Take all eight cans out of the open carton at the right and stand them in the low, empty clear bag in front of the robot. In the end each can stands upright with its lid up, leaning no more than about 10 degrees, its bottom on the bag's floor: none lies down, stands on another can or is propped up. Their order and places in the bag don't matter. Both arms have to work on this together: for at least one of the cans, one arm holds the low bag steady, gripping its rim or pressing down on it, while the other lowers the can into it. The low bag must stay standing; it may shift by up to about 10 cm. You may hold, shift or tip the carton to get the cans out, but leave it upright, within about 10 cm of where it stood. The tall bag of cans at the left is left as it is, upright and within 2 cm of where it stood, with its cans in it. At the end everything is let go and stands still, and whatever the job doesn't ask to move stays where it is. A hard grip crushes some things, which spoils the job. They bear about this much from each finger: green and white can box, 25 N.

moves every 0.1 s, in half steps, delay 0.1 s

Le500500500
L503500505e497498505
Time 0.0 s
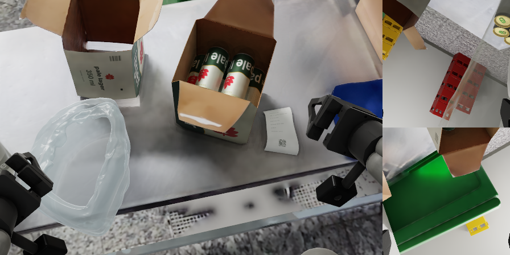C563 R558663339485563576409460515089e611690255 L434663315485563576423541451089e416690217

L500498508500502498500e494498509
L498494512501502494500e491498513
L495490513502502492500e491498516
L493486517502500492500e488498520
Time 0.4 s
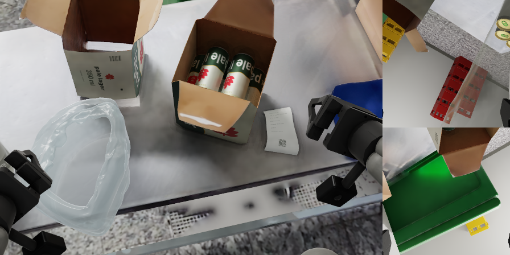C563 R558663339485563576409460515089e611690255 L434663316487564576423542451089e416690218

L490484520502500490500e485496524
L489484524502502490500e484496527
L489482526502502488500e484494529
L490478529502502488500e483492533
